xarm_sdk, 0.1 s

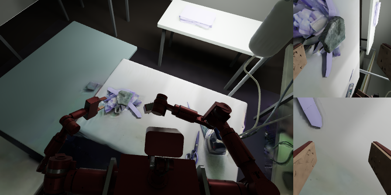R 458 20 151, 17 12 -98, 34 -94 -6, 53. L 483 363 171, 71 -48 -52, 42 -31 86, 74. Camera -9 51 1142, 50 2 -87, 7 -100 2
right.set_servo_cartesian([458.3, 19.5, 151.1, -176.6, -11.8, 19.2])
right.set_gripper_position(613)
left.set_servo_cartesian([483.2, 362.7, 171.0, 121.2, -0.7, 55.0])
left.set_gripper_position(850)

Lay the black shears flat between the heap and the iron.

right.set_servo_cartesian([458.3, 19.6, 151.2, -176.6, -11.8, 19.2])
right.set_gripper_position(615)
left.set_servo_cartesian([482.5, 359.3, 167.7, 122.1, 0.4, 54.8])
left.set_gripper_position(848)
